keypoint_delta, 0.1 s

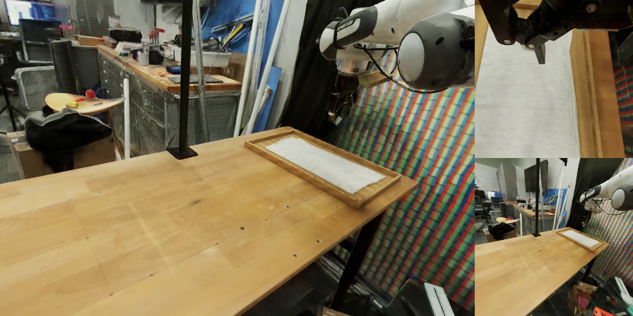R 393 260 927, 8 99 11, 76 -13 64, 85. Camera 419, 5 44 90, 99 -11 0

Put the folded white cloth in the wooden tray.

R501503498511502497510497497
